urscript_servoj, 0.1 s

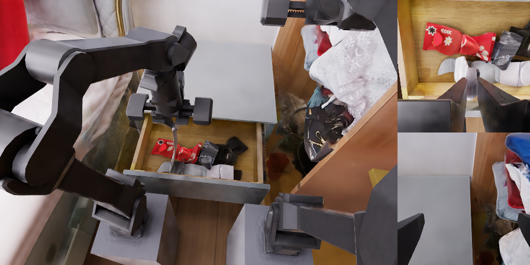R joints 1 70 74 -44 1 0, 353 -159 615, 77 -1 -64, -1 -100 1, 86. L joints -16 79 48 -54 0 -16, 224 95 391, 9 -3 -100, 0 -100 3, 7. Camera -108 0 879, 55 6 -84, 11 -99 0
servoj([0.0119, 1.2157, 1.2841, -0.7640, 0.0179, 0.0067]) # right
rq_move(1) # right
servoj([-0.2746, 1.3870, 0.8436, -0.9364, 0.0079, -0.2760]) # left
rq_move(234) # left

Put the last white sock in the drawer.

servoj([-0.2757, 1.5680, 0.6920, -0.6898, 0.0083, -0.2765]) # left
rq_move(255) # left
